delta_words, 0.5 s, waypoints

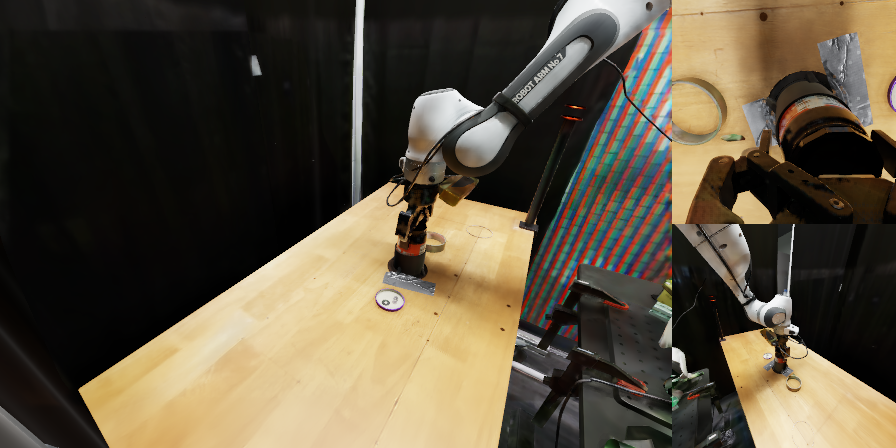R 194 382 583, 0 100 0, -64 0 -76, 88. Camera 470, 0 49 87, 100 0 0

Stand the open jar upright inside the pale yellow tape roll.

R tipaway 0 close 53
